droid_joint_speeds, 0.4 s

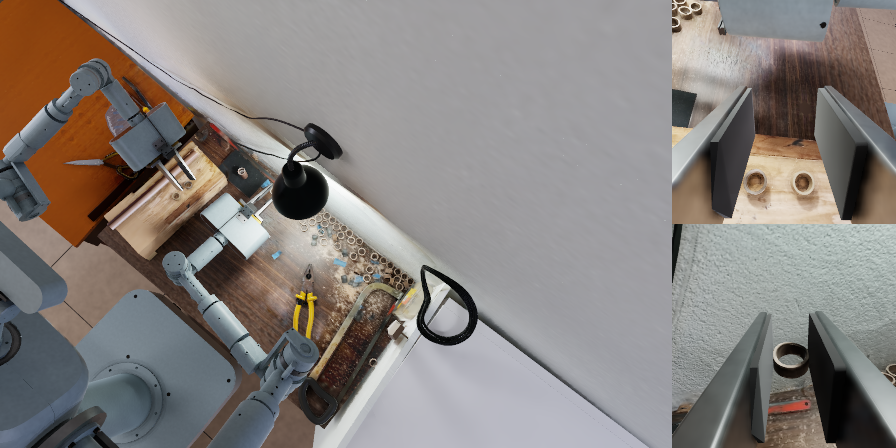R joints -4 94 -1 -75 -38 84 105, 575 -30 119, 97 -4 -22, -7 -99 -13, 19. L joints -155 -86 107 -102 -61 103 44, 448 142 174, -17 -75 -64, -97 0 25, 33. Camera 395 -368 1382, 17 12 -98, 64 -77 2

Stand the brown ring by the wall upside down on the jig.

[-0.06, -0.04, -0.07, -0.13, -0.17, 0.05, 0.23, 0.86, -0.05, -0.12, -0.11, 0.15, -0.02, 0.12, -0.38, 0.62]
